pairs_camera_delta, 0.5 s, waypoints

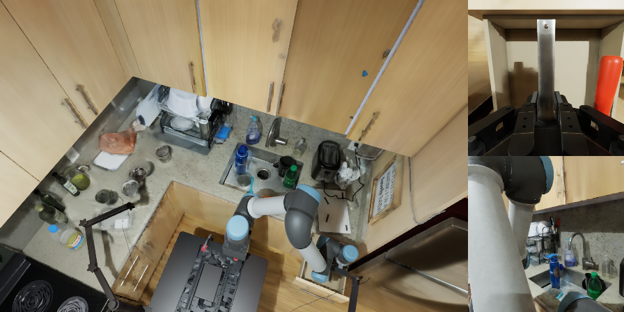R 577 633 1585, 0 54 84, -93 -31 20, 19. Camera 1876, 0 -54 -84

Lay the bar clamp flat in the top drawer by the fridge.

position x=+0 y=+46 z=+72 rotation rx=+0.0 ry=+0.1 rz=+0.0 grip=-19
